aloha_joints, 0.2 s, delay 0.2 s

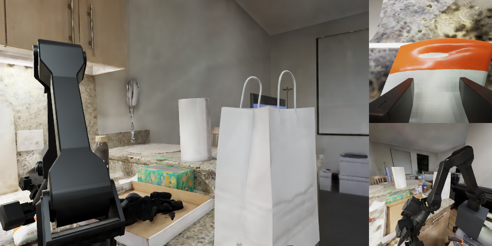R joints 70 127 53 27 -16 -15, 116 451 44, -3 71 -70, 100 2 -2, 36. Camera -152 -265 326, 81 59 -3, 59 -81 -2
[1.218, 2.211, 0.921, 0.475, -0.271, -0.259, 0.41]

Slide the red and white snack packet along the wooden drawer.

[1.211, 2.200, 0.885, 0.482, -0.275, -0.268, 0.42]
